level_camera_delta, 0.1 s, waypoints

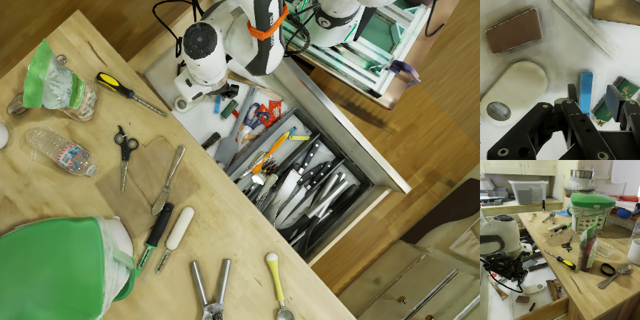R -68 920 226, 2 100 -7, 98 -3 -19, 37. Camera 771, 0 100 3, 100 0 0

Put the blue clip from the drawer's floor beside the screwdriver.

R502500502501500500499
